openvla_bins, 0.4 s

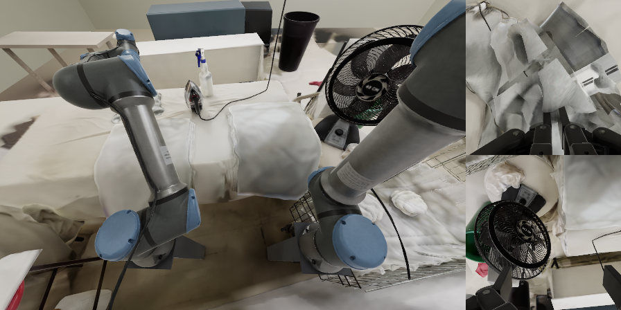R 548 -283 112, -1 11 99, -100 -1 0, 87. L -579 -397 965, -25 53 81, 10 -82 57, 9. Camera 660, -1 -57 -82

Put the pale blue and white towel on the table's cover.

128 128 128 128 128 128 255 128 129 131 128 128 128 0
